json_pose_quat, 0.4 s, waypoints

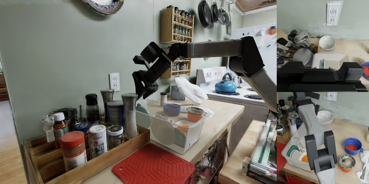R 469 359 159, 74 15 -65, 12 -99 -9, 48. Camera 23 757 312, 74 -64 -21, -65 -76 -2
{"arm": {"position": [0.469, 0.359, 0.159], "rotation": [0.065, -0.908, -0.035, -0.412], "gripper": 0.048}}

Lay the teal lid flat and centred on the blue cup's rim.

{"arm": {"position": [0.468, 0.357, 0.119], "rotation": [0.049, -0.924, -0.043, -0.378]}}
